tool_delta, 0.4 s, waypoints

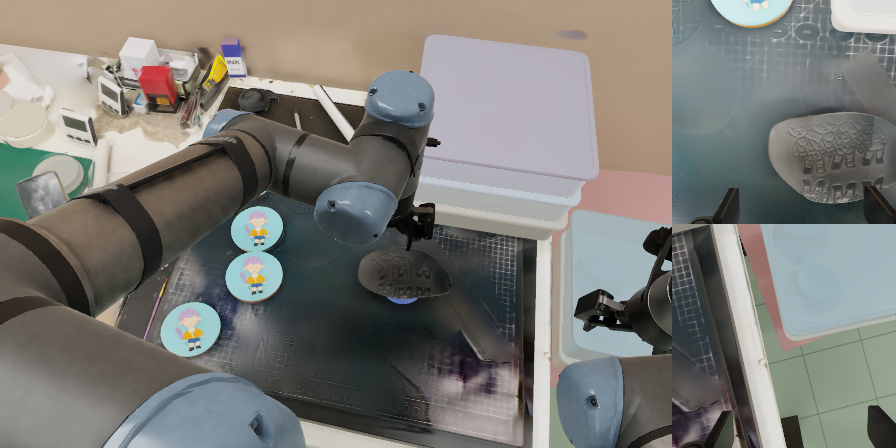R 387 710 268, 7 98 16, 91 0 -41, 88. L 69 740 433, 0 100 -1, 99 0 -13, 84. Camera 875, 0 85 53, 100 0 0

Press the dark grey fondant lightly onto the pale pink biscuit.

R500500500 L499478485500501500504
